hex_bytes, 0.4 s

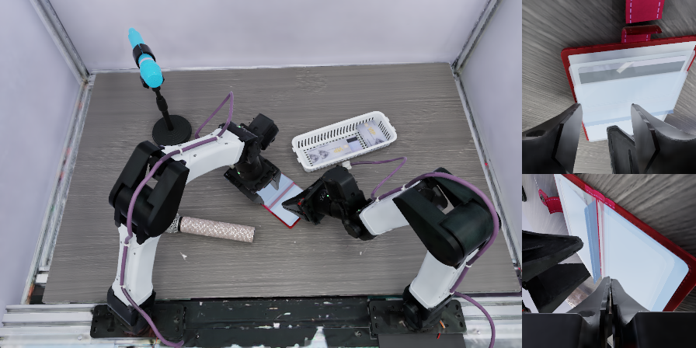R 48 939 442, -59 61 53, 46 79 -41, 0. L -9 937 473, 12 99 11, 68 -16 72, 49. Camera 960, -2 87 49, 100 2 0

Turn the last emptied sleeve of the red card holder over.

8058078017E58027FEFFF80080A8027F07FF80282E
